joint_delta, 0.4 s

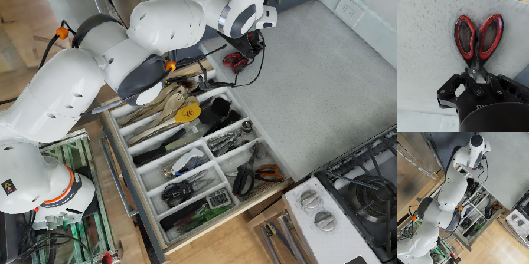R joints 11 55 13 -63 -16 132 10, 792 268 14, 24 6 -97, -27 96 -1, 44. Camera 299 -345 783, 18 41 -89, 92 -39 1

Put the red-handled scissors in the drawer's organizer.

R500500500500500503501496
